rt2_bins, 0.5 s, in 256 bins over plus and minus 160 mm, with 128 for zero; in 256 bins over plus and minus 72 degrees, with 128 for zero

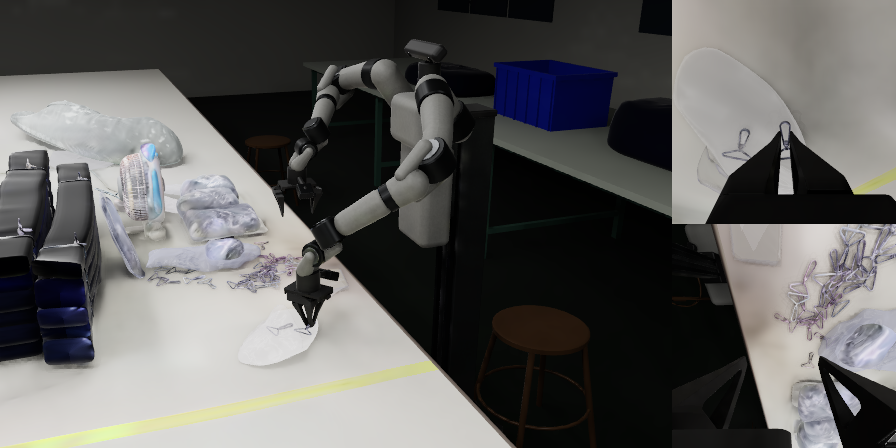R 306 -189 152, 0 -1 -100, 100 -3 0, 89. L 412 262 28, -2 1 -100, -63 78 2, 10. Camera 857 1705 830, -31 -89 -34, -94 33 0

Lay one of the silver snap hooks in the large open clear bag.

0 128 128 128 128 128 128 3 133 130 122 129 128 128 194
